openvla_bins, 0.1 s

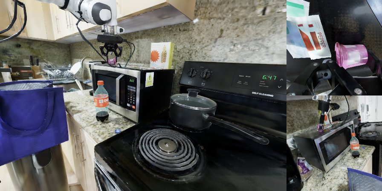R -211 -237 782, -11 75 65, -99 0 -16, 54. Camera 329, 5 -96 -29

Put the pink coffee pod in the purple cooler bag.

128 128 128 128 128 128 38
